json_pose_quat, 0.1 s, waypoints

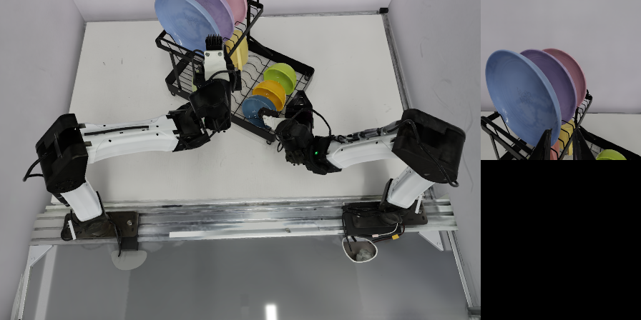R 292 -169 187, 98 -17 -12, -15 -18 -97, 30. L 321 42 355, 100 -3 4, -3 -100 3, 22. Camera -240 3 1009, 40 0 -92, -4 -100 -2
{"right": {"position": [0.292, -0.169, 0.187], "rotation": [0.371, -0.537, 0.520, -0.551], "gripper": 0.030}, "left": {"position": [0.321, 0.042, 0.355], "rotation": [0.022, 0.692, -0.001, 0.721], "gripper": 0.022}}

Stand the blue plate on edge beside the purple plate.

{"done": true}
